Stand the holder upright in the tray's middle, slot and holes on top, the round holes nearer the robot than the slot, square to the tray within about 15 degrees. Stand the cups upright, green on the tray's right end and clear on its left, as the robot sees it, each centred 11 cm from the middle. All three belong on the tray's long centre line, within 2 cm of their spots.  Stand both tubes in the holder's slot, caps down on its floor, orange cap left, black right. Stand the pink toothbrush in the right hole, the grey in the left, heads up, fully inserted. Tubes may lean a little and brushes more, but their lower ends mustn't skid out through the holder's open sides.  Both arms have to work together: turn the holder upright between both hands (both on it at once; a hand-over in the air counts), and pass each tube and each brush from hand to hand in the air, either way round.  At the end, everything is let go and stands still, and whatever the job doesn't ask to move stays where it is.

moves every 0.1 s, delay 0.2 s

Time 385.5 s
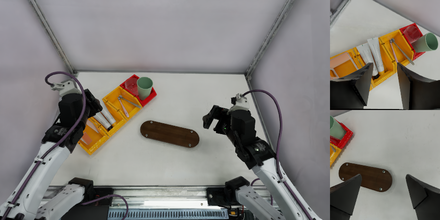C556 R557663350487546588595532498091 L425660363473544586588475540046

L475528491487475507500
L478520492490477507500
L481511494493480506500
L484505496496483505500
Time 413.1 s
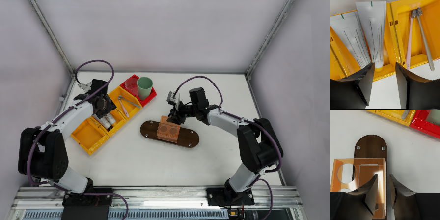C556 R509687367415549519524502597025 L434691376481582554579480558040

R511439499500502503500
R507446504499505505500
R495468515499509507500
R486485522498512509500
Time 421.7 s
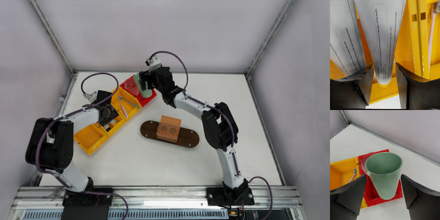C556 R479670415441522578581506559071 L433708375479582553578482560040

R502492502
R502492502502500501520
R502492502502500501520
R502492502502500501514
R502493502
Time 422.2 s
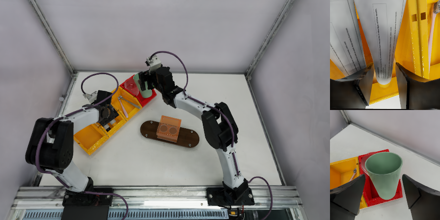C556 R479670415441522578581506559090 L433708375479582553578482560040

R501493501
R500493501
R500493500
R500498500500499499500
R500503500498498496500
R500510499495498493500
R500518498493497490500
R500530498490496487500
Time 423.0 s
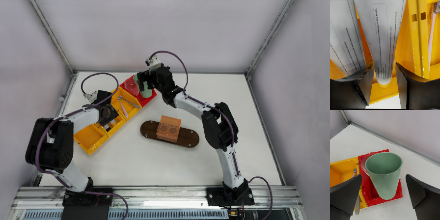C556 R479669415441522578581506559090 L433708375479582553578482560040

R500542498488495484500
R497549502488496485500
R496553505488496486500
R494551508490497489500
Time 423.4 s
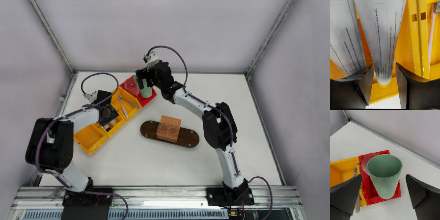C556 R477669416441529576579502561090 L433708375479582553578482560040

R492545509492498491500
R495536506494498493500
R496530505495498495500
R496527505495499495500
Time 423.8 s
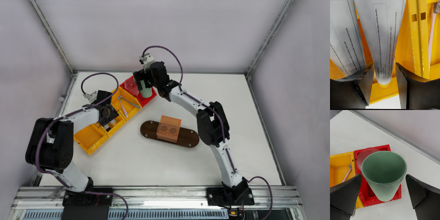C556 R475677419442536573579501562090 L433708375479582553578482560040

R495525506496499496500
R496526505496499496500
R497530503495499495500
R497529503495499495500
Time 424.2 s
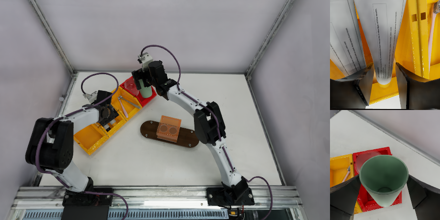C556 R473677422442535573579501562090 L433708375479582553578482560040

R496528505495499495500
R497528504495499495500
R499528501495499495500
R501528498495499495500
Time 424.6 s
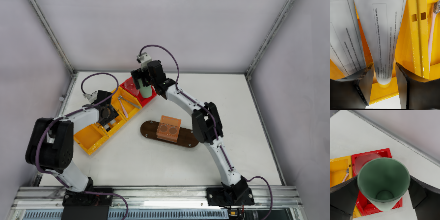C556 R471678424442536573579501562090 L433708375479582553578482560040

R501526497495499496500
R501525497496499496500
R501525497496499496500
R501524497496499496500
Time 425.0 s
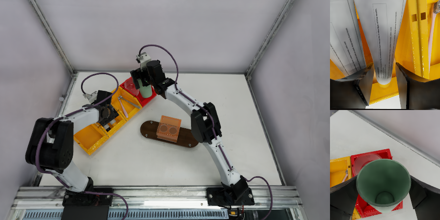C556 R471680424442537573579501562090 L433708375479582553578482560040

R502521498496499496500
R501515498497499497500
R500506498
R500497500
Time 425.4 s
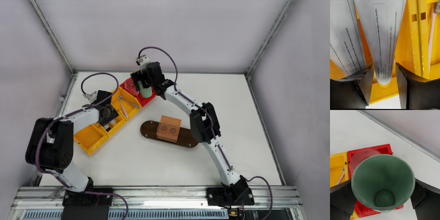C556 R472686423443542571578500562090 L433708375479582553578482560040

R499493501
R500493501
R500493501
R500493501
R500493501
R500494501
R500494501
R500494501
R500494501
R500494501
R500494501
R500494501
R500494501
R500494501
R500494501
R500495501501500501475
R499495500501500501475
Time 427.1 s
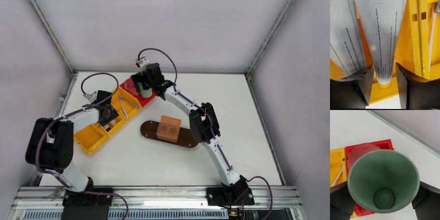C556 R472687423443542570578500563090 L433708375479582553578482560040

R499495500501500501483
R499496500501500501484
R499496500501500501483
R499496500
R499497500
R500497499
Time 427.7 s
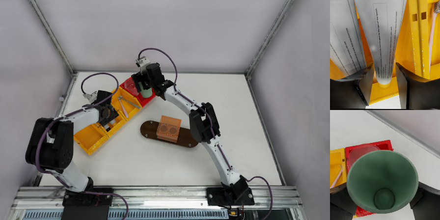C556 R472686423443542571578500563083 L433708375479582553578482560040

R502487496
R505477492
R508460488
R511449485
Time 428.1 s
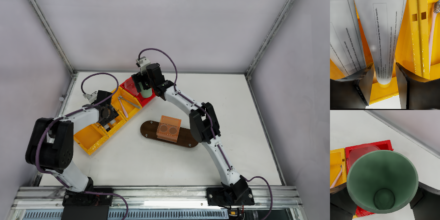C556 R472685423443541571578500563083 L433708375479582553578482560040

R517449480
R522457476
R530482470497499499490
R535502469497499499490
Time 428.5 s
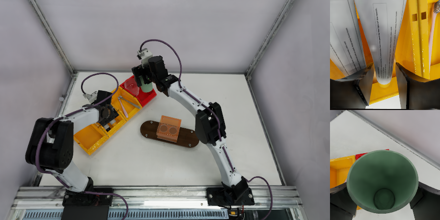C556 R475666419441536573578500563083 L433708375479582553578482560040

R538514469499498500490
R525510482
R522502484505498503490
R521496484507497504490
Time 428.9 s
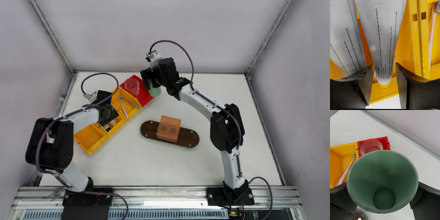C556 R488668408442541571578502563083 L433708375479582553578482560040

R528498477506497504490
R523495483506497503490
R524494485507497504490
R524498484507497504490
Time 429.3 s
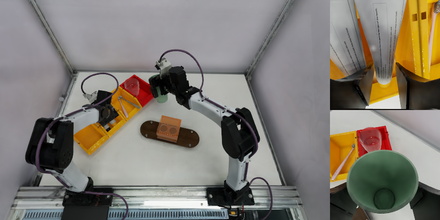C556 R497669400440537571577502564083 L433708375479582553578482560040

R529507477506496504490
R523506483505497503490
R523504485506496503490
R524503485507496504490
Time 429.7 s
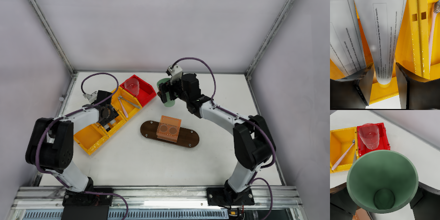C556 R507669393438531572576502565083 L433708375479582553578482560040

R530509479506495504490
R525508484505496503490
R523506485506496503490
R522506484507495504490
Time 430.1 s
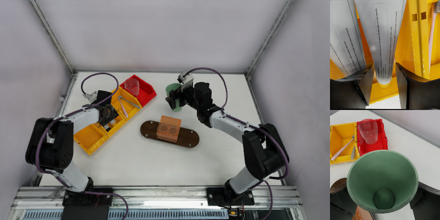C556 R518671387436524573575502566083 L433708375479582553578482560040

R529512478506495504490
R523510483505495503490
R524507484506495503490
R523507483506494503490
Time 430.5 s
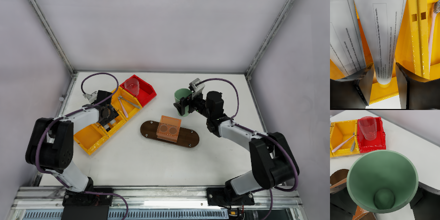C556 R527673382434519573574503567083 L433708375479582553578482560040

R528512477506494504490
R522511481504495503490
R517511477504494503490
R511511471504493503490
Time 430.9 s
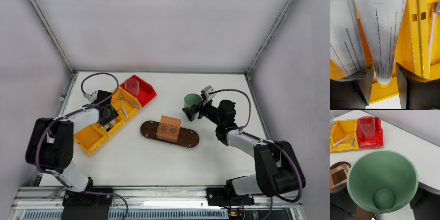C556 R538675376432511573573501568083 L433708375479582553578482560040

R509513468503494503490
R501514465502495503490
R490512465501496502490
R488511472499497502490
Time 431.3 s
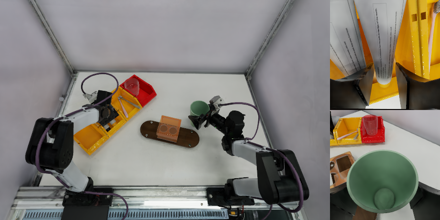C556 R542677365430506571571499571083 L433708375479582553578482560040

R484512475497498501490
R485514481496500501490
R486519482494501501490
R490520487493502500490
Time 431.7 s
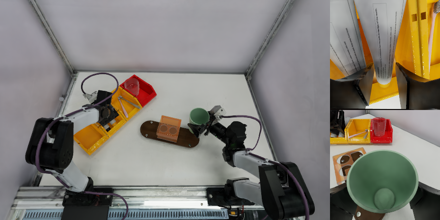C556 R538676357426502568567496574083 L433708375479582553578482560040

R494520494494504500490
R496521498494504500490
R497523499494504500490
R498523500493503500490
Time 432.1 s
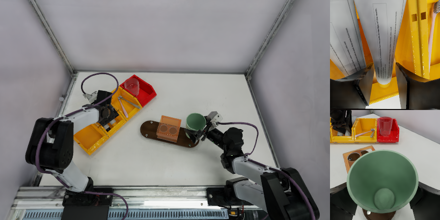C556 R534678352426501567567496574083 L433708375479582553578482560040

R498523502493503500490
R498522502494502500490
R497524502494502500490
R498523502494502500490
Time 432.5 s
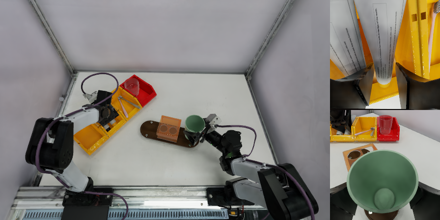C556 R534681352426501568568497574083 L433708375479582553578482560040

R498518502494502500490
R499513502495502500490
R499512501495502500490
R499514501494502499490
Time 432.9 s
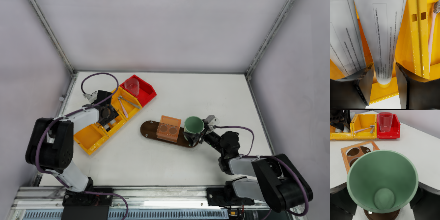C556 R534683352427502568568497573083 L433708375479582553578482560040

R499515501493501499490
R499515500493501499490
R500513501494501499490
R500509500496501500490
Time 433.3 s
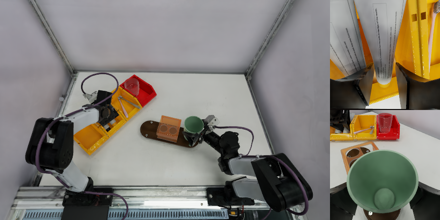C556 R533684352427503568568498573083 L433708375479582553578482560040

R500506500
R500504500
hold
hold
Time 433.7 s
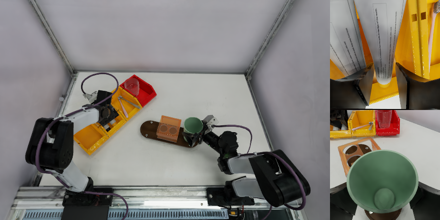C556 R533686353428505569569500572083 L433708375479582553578482560040

R500501499500500499514 L500500500500500500481
R500501499500500499508 L500500500500500500481
R500501499500500499508 L500500500500500500486
L500500501500500500494
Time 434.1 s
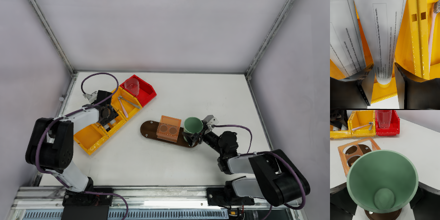C556 R533686353428505569569500572089 L433708375479582552578482560028

L500500501500500500495
L500500501500500500495
L500500501500500500505
hold
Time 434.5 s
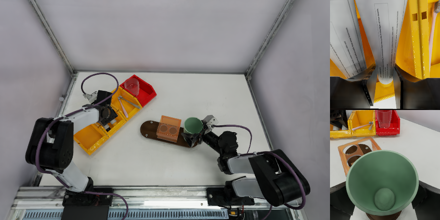C556 R533687353428506569569501572090 L433708375479582552578482560027

hold
R505498495499500498500 L500489500
R510499490497500497500 L499478499
R516499484495500495500 L498463498502502500500
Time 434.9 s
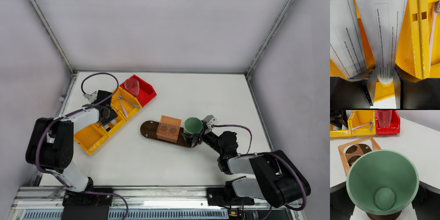C556 R533687352428506569569501572090 L433708375479583552578482560027

R520503481492499493500 L497452497504504499500
R517513483489499492500 L497455496505505499500
R516519480485497491500 L496451495507511499500
R515521479483497491500 L494453493508517499500
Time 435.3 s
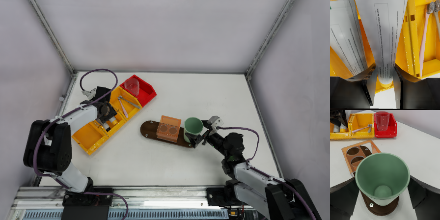C556 R539681348430507571571496570090 L433697375481582555580480557027

R512514483486497493500 L494464493507515499500
R511495485490497494500 L496459494509519499500
R510487485490496495500 L500457493511523499500
R509473487492496496500 L508462490512527499500
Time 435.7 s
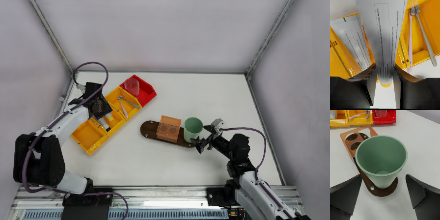C556 R544683344431517571571498570090 L431688374488579561584476548027

R507464489494497498500 L514465488514529498500
R502459489495496499500 L521475486515530498500
R501459489494496500500 L525487483514530498500
R497458491493497500500 L528492483515531498500
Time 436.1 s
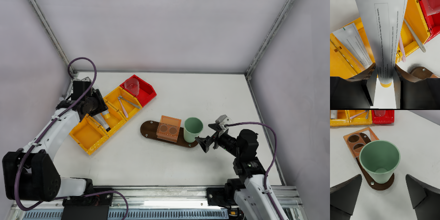C556 R547672341432521570571497570090 L433678371504572569592470525027

R494458492492498500500 L528490485516530497500
R482464495489499500500 L527486488518529497500
R471471498485501500500 L527484490519528497500
R473483500484503500500 L522485493517523497500
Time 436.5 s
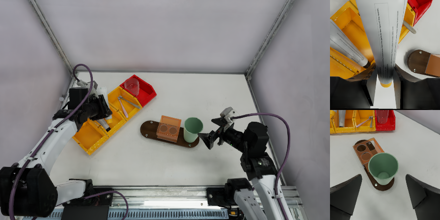C556 R545658339431523568570497572090 L440678365525566571594467498027

R474486505483507499500 L521486492516523497500
R476485509483511499500 L521487491516523497500
R477482509485511500500 L519488491515521497500
R472480509485510500460 L521488489515522497500
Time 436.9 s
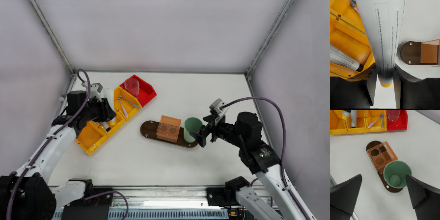C556 R534653338430535562568506573090 L446676363540558570591465476027

R473480510484512500460 L522487489516523497500
R475479509487510501467 L519488489515521497500
R472478509487510501494 L520488488515522497500
R471480508485510500500 L521487486516523496500
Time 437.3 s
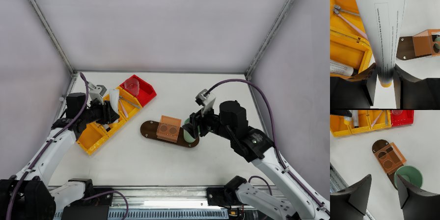C556 R523648339433545559571514569049 L451674360554552567584466458027

R472481507486509500500 L520488487515521497500
R468480506486508500500 L521489485515522496500
R469483505484509500500 L522488484516523496500
R471483504486508500500 L520489485515521496500
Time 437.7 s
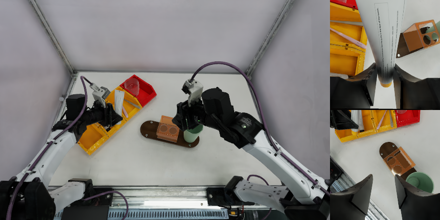C556 R512642340437555556575522563046 L456672357567544560574469441027

R468483505485508500500 L521490483515523496500
R468485504484508499500 L523489482515524496500
R471485503485507499500 L522490482514523496500
R469487503485507499500 L524492480514524496500
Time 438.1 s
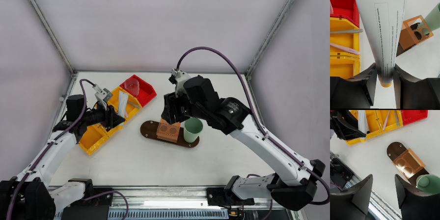C556 R503636341440561552577528557046 L460670355575538554565473429027

R469490501483507498500 L524493479514525496500
R473490501485507498500 L522495481513523496500
R473499503486506498500 L522495480512524496500
R476509503486506496500 L522494480513524496500
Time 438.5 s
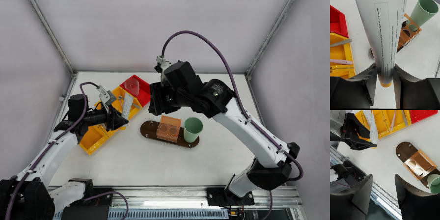C556 R490630343442567546579535550046 L466668351586532541548480415027

R478516507489505497500 L520493481512523496500
R477521510492504498500 L518491483511520496500
R482529510494503498500 L512490487508514496500
R483524512496502499500 L508490490506510496500
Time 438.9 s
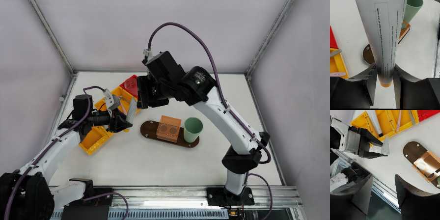C556 R484632345445572542582536545046 L470669348591529530535485407027

R484520512 L506491491504508496500
R481517514 L505492492504507496500
R482516514500502503500 L505492492503506496500
R482515513500502503500 L505493493503506497500
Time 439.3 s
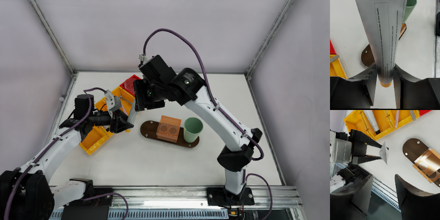C556 R482638346447575540583535543046 L471668347592528527531488406027

R483513513500502503500 L504493494503505497500
R485506512501502504500 L503495496503504498500
R484506512501501503500 L502496497502502499500
R485510512 L501497499
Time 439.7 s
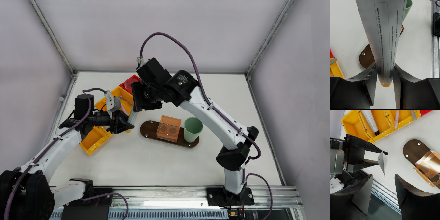C556 R479641348447575540583535543046 L472667346594525523527488404027

R485512512 L500498500
R486510511 L499498501
R488505509500501503500 L499498501
R490503508500501503500
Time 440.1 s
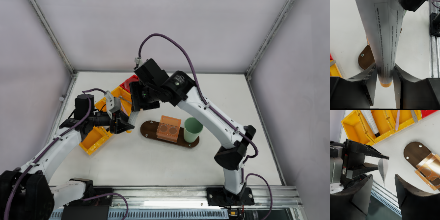C556 R478644349448575540583535543046 L473667345594524522525489404027

R491504507
R492504506
R492505507
R493505506
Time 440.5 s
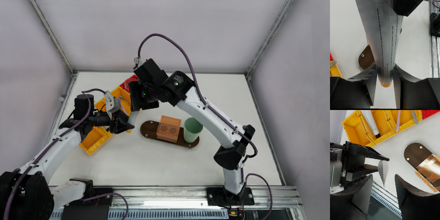C556 R477643350447574541583536543046 L472666345594524522525489404027

R495505504
R497503502
hold
hold
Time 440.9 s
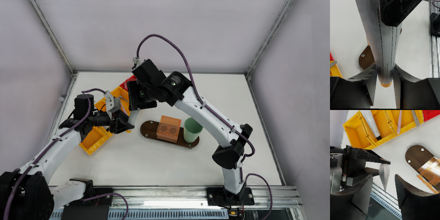C556 R475645351446574541583537542046 L473666345594524522525490404027

hold
hold
R501499500500500500460
R501499500500500500460
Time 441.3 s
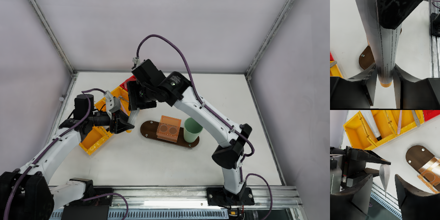C556 R475645351446574541583537542046 L473666345594524522525490404027

R501499500500500500472
R501499500500500500493
R501499500500500500494
R500499499500500500494
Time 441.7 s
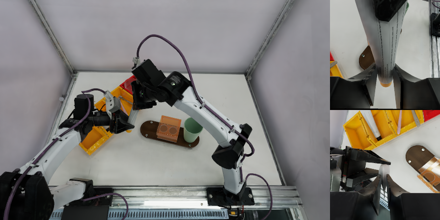C556 R475645351446574541583537542011 L473666345594524522525490404027

R500499499500500500495
hold
hold
L500501500500500500524
